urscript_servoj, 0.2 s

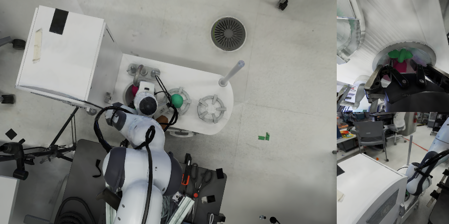R joints 2 89 13 -84 8 183 -59, 571 176 -29, 16 24 -96, -79 62 2, 65. Camera 434 -4 1351, 8 2 -100, 28 -96 0
servoj([0.0315, 1.5556, 0.2352, -1.4647, 0.1466, 3.1916, -1.0275])
rq_move(64)

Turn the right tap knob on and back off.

servoj([0.0068, 1.4768, 0.2412, -1.5713, 0.1469, 3.2172, -1.0341])
rq_move(63)
